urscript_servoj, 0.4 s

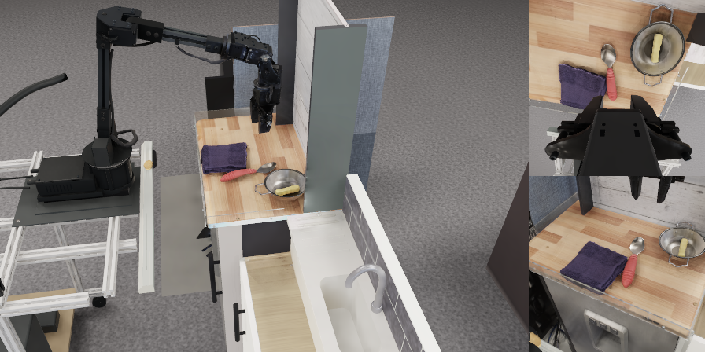R joints -4 10 4 4 77 -16, 326 -20 153, -6 3 -100, 17 -98 -4, 31. Camera 187 -945 770, 12 76 -63, 99 -16 0
servoj([-0.0744, 0.1764, 0.0613, 0.0758, 1.3468, -0.2754])
rq_move(102)

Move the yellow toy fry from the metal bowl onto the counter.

servoj([-0.1862, 0.4348, -0.0304, 0.0675, 1.1483, -0.4222])
rq_move(110)
